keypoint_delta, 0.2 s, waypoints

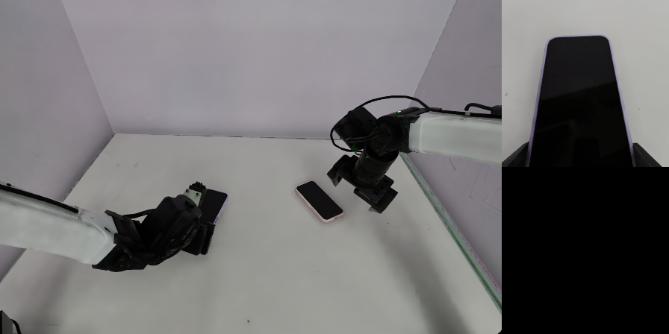R 260 467 440, 9 95 30, -70 -16 70, 95. L -125 530 391, 22 64 74, 94 5 -33, 76. Camera 594, 1 66 76, 100 -1 0

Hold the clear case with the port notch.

R477498502484502461501514479 L503484502471485519547494493
